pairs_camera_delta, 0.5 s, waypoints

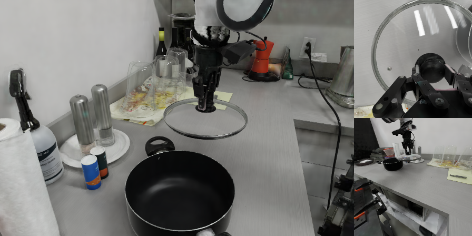R 83 -42 690, 0 88 47, -54 39 -75, 47. Camera 487, 1 -88 -48

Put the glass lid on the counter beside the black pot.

position x=+25 y=-4 z=+81 rotation rx=+0.6 ry=-0.5 rz=+0.4 grip=-40
